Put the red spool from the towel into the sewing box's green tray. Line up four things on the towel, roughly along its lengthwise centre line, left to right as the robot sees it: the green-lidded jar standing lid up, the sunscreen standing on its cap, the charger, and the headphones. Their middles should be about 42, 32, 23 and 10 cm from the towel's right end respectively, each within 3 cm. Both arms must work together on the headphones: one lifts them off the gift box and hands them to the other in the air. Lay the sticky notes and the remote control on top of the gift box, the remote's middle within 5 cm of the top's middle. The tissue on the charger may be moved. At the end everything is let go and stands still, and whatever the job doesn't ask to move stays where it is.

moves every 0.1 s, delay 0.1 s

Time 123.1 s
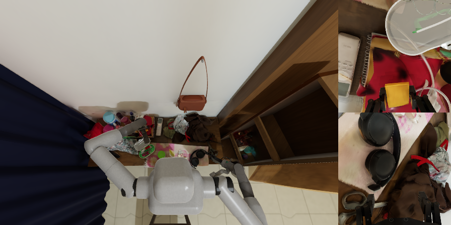C568 R571805277445571545446429545072e606720177 L441808333497599510404500471035e395698279

L493505495500504500500e491510491
L495510494500503500500
L495511494499503500500
L497508495
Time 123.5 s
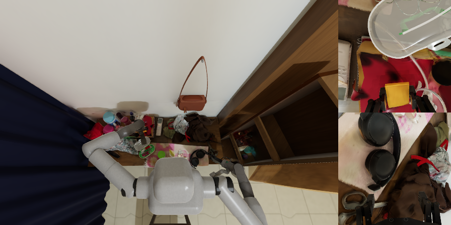C568 R571805277445571545446429545072e606720177 L439810331498599511403500478035e392700276

L497508497
L498509498
L498507498500500500514
L499504499500500500509e499505499
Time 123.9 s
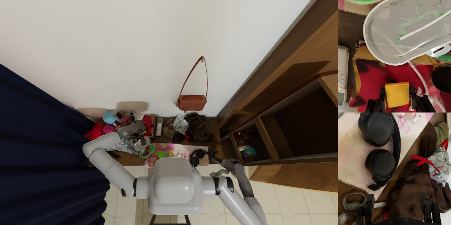C568 R571805277445571545446429545072e606720177 L438812331498599511402500479037e392701276

L499502499499500500506
L500502498
L499501499
L499502499
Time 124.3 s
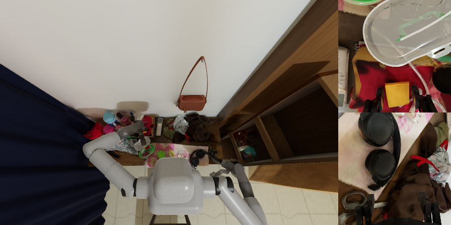C568 R571805277445571545446429545072e606720177 L438813331498599510402500479044e392701275

L499494499
L499486499
L501480499501500500513
L501479497501500500513
L501487498501500500509
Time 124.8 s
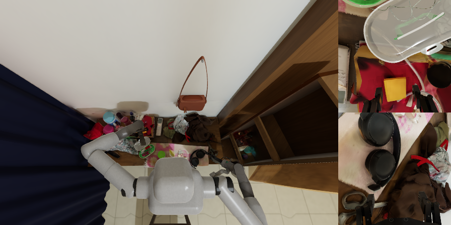C568 R571805277445571545446429545072e606720177 L438807329497599510402500478055e390700274

L501494501
L501498501
hold
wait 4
L504500507500503500500e505501506
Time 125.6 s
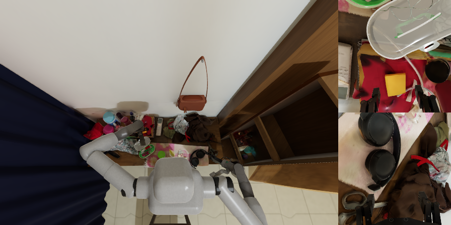C568 R571805277445571545446429545072e606720177 L438805329497599511402500478056e390699273

L517500526500508502500e518505522
L538501545501514503500e536511539
L561503551501518501500e550518547
L575505544499518499500e557524543
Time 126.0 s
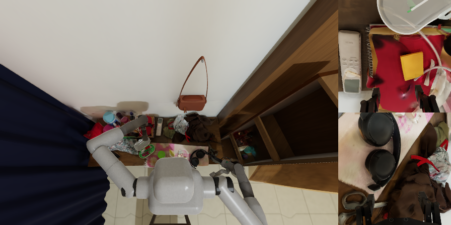C568 R571805277445571545446429545072e606720177 L451805344497599512400497496056e401702284

L573506530498515498500e553524533
L553506515498509497500e537518519
L522505504499503498500e516509507
L504503500
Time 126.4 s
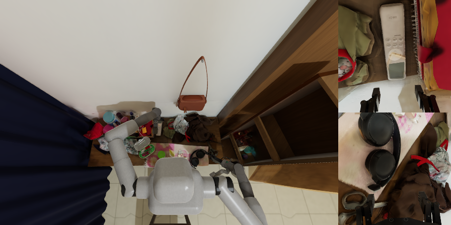C568 R571805277445571545446429545072e606720177 L472806353501599511401500511056e416709294

hold
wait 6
L500506500
L500512500
L499510499
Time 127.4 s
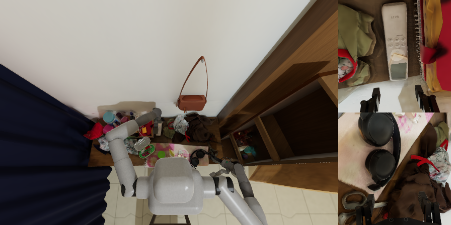C568 R571805277445571545446429545072e606720177 L472808353502599511401500511056e416710295

L500510499
L500512501
L500510499
L500510499
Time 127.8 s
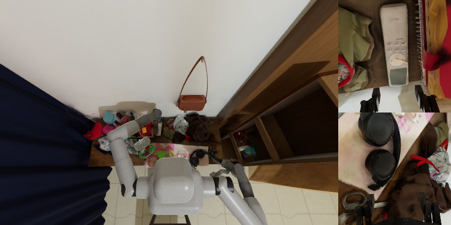C568 R571805277445571545446429545072e606720177 L471812352501599511401500511056e417712295

L500512501
L500510500
L500510499
L500512500
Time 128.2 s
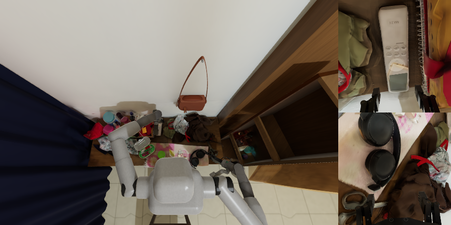C568 R571805277445571545446429545072e606720177 L471817353502599511401500511056e418714295

L500511499
L500511500
L500512501
L500510500
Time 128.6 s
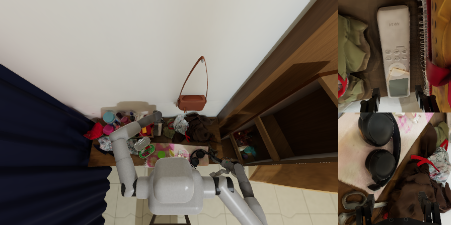C568 R571805277445571545446429545072e606720177 L471821353502599511401500511056e419716295

L500510499
L500512500
L500510499
L500510500
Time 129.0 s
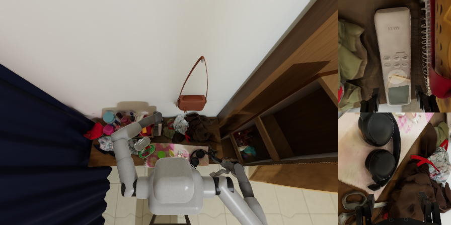C568 R571805277445571545446429545072e606720177 L471825352501599510401500511056e421719295

L500512501
L500510500
L500507499
L500507500
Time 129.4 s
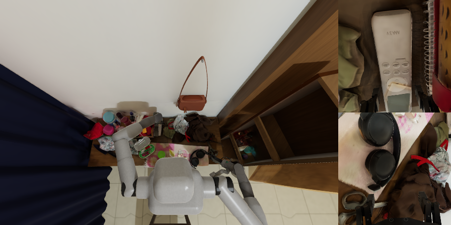C568 R571805277445571545446429545072e606720177 L470829352501599510401500511056e422721295

L500505500500500501491
L501502500500500501491
L502500501500500500482
L500500501500500500482
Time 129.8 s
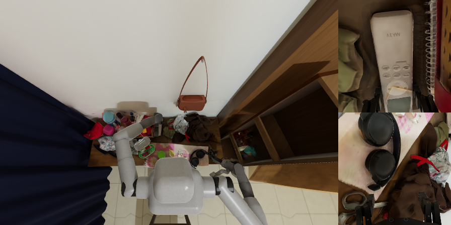C568 R571805277445571545446429545072e606720177 L470830353501599511401500511046e423721295

L500500500500500500482
L501500500500500500491
L501500500500500500491
L501490500500500500491
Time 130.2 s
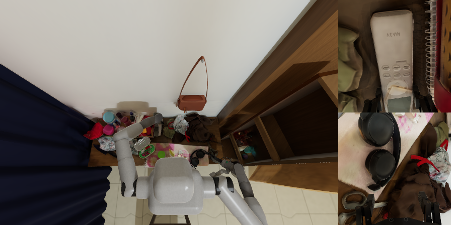C568 R571805277445571545446429545072e606720177 L470830353501599511401500511046e422721295

L500479500
L500463502
L500452504
L501452504
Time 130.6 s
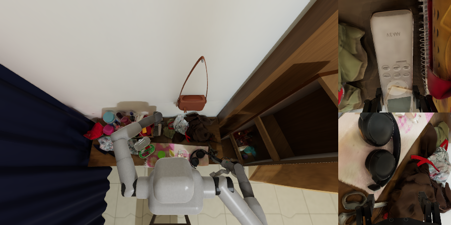C568 R571805277445571545446429545072e606720177 L470819351500600509401499510046e419716295

L501455504
L501473503
L501489504
L499498501
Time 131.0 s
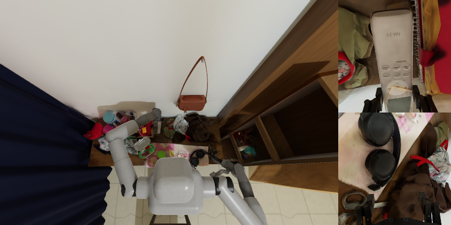C568 R571805277445571545446429545072e606720177 L471808352501599510401500510046e416710294

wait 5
L494499501500498500490
L488499501500496500490
L485499502500494500490
L487500501500495500490
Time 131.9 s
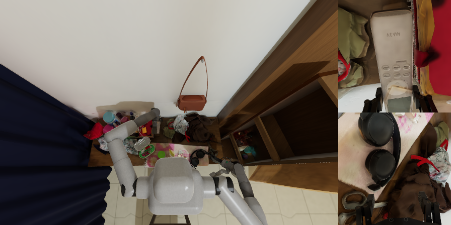C568 R571805277445571545446429545072e606720177 L468808352501599510400500507046e414710293

L487500501500495500490
L486500500500495500490
L485499501500495500490
L485499500500495500490
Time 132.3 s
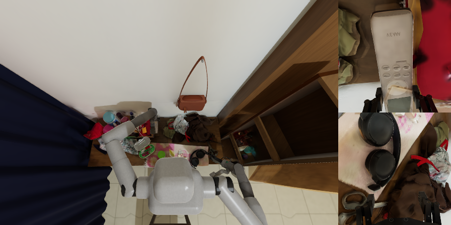C568 R571805277445571545446429545072e606720177 L461808353500599510400500499046e411709292

L489500501500496500490
L489500500500496500490
L488500501500495500490
L484500501500494500490
